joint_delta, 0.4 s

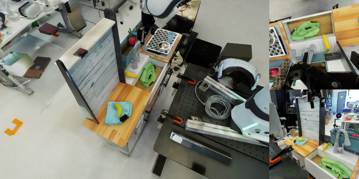R joints 0 13 -10 -121 -3 137 2, 574 -110 358, 2 -8 -100, 15 99 -8, 85. Camera 323 494 854, 27 -49 -83, -88 -48 0

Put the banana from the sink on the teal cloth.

R469450485506479438375499
